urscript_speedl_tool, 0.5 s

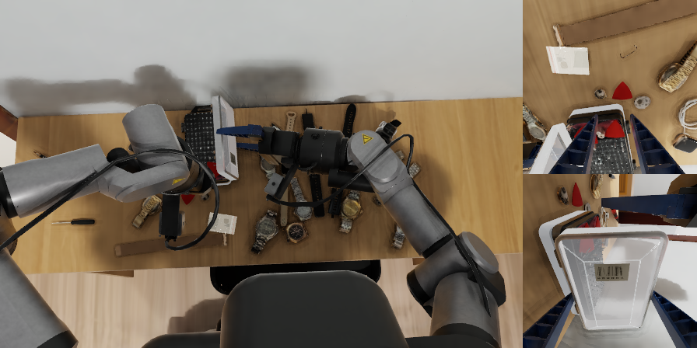R -63 968 310, -95 25 19, -26 -97 -2, 93. L -147 984 215, 4 100 -1, -100 4 8, 40. Camera 1050, 0 97 24, 100 0 0

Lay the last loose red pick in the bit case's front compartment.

speedl(in_tool([0.000, 0.000, 0.000, 0.00, 0.00, 0.00]), a=5) # right
rq_move(46) # right
speedl(in_tool([0.013, 0.017, 0.005, -0.07, -0.02, -0.45]), a=5) # left
rq_move(155) # left
